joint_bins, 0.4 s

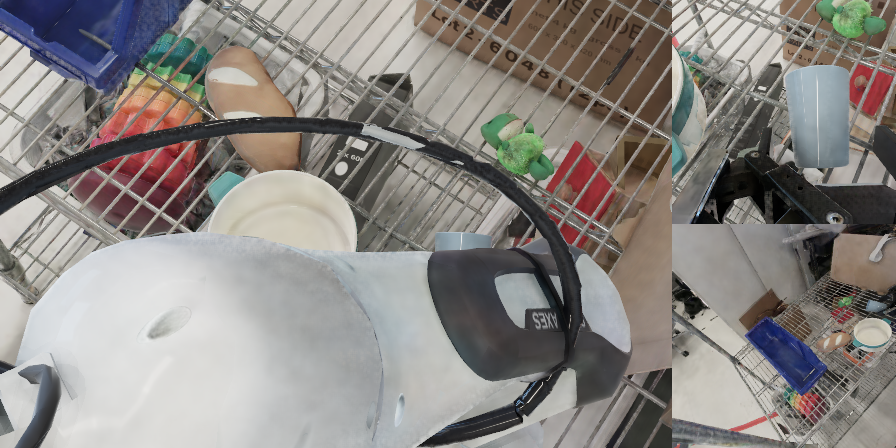R joints -21 50 3 -106 103 145 33, 658 -118 19, 63 42 -66, 54 -84 -1, 78. Camera 323 -244 912, 32 26 -91, 62 -78 0

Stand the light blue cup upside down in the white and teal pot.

128 127 128 125 130 128 125 225
